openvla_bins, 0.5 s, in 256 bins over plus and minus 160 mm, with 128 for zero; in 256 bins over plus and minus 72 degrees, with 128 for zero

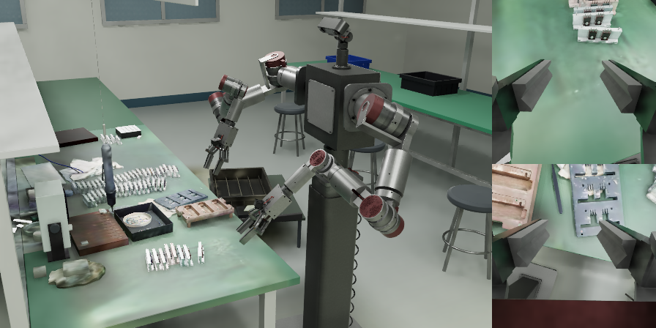R -144 24 2094, -38 91 13, -60 -35 72, 56. L -14 231 1634, -69 70 17, -14 -36 92, 56. Camera 871, 0 -94 -34

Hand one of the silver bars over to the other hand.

127 170 38 118 141 137 172 87 135 158 124 125 150 172
